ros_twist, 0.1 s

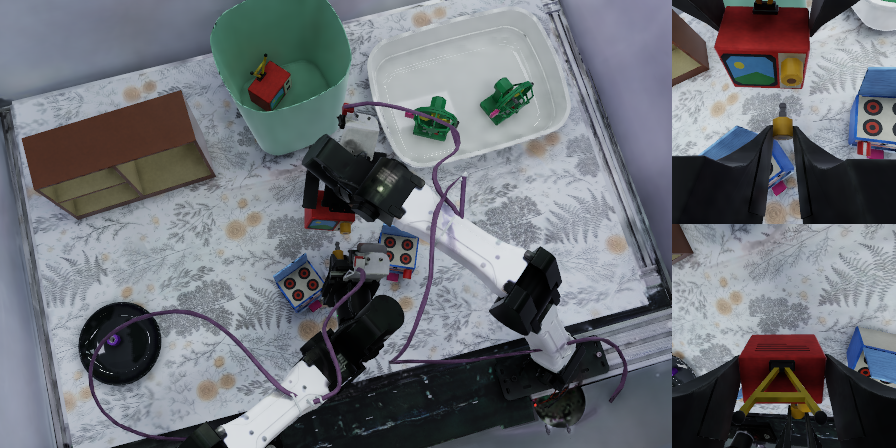R 378 2 188, 45 11 -89, -28 -92 -26, 76. L 274 20 165, 92 -15 -36, -25 -93 -26, 17. Camera 57 88 1387, 22 -6 -97, -27 -96 0

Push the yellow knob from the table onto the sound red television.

right_twist: {linear: {x: 0.000, y: 0.000, z: 0.000}, angular: {x: 0.00, y: 0.00, z: 0.00}}
right_gripper: {position: 0.035}
left_twist: {linear: {x: 0.020, y: -0.004, z: -0.002}, angular: {x: 0.00, y: 0.00, z: 0.00}}
left_gripper: {position: 0.000}
